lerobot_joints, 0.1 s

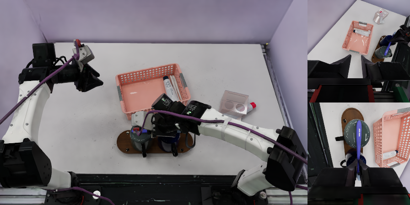R joints 54 86 67 -42 -6 -38, 204 -19 140, 21 47 -86, 97 1 24, 8. L joints 5 82 77 -42 57 42, 351 203 265, 43 -80 -41, -88 -47 0, 33. Camera -167 0 952, 52 1 -86, 0 -100 -1
{"right_j1.pos": 54.3, "right_j2.pos": 85.5, "right_j3.pos": 67.2, "right_j4.pos": -41.8, "right_j5.pos": -6.0, "right_j6.pos": -37.7, "right_grip.pos": 9, "left_j1.pos": 4.5, "left_j2.pos": 82.4, "left_j3.pos": 77.0, "left_j4.pos": -42.3, "left_j5.pos": 56.7, "left_j6.pos": 42.4, "left_grip.pos": 39}

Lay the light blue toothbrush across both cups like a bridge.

{"right_j1.pos": 54.2, "right_j2.pos": 85.7, "right_j3.pos": 66.7, "right_j4.pos": -40.7, "right_j5.pos": -6.0, "right_j6.pos": -37.7, "right_grip.pos": 0, "left_j1.pos": 4.5, "left_j2.pos": 82.4, "left_j3.pos": 77.0, "left_j4.pos": -42.3, "left_j5.pos": 56.7, "left_j6.pos": 42.4, "left_grip.pos": 39}
